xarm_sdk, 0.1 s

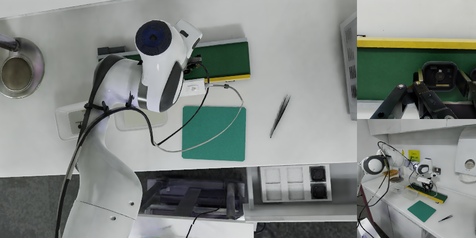R 694 -75 64, 0 -1 -100, -10 100 -1, 50. Camera 549 -210 917, -1 17 -99, 0 -99 -17
arm.set_servo_cartesian([693.6, -75.3, 63.7, -179.7, 0.0, -174.5])
arm.set_gripper_position(489)

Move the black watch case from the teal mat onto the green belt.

arm.set_servo_cartesian([704.1, -73.4, 53.9, -179.7, -0.1, -175.4])
arm.set_gripper_position(94)
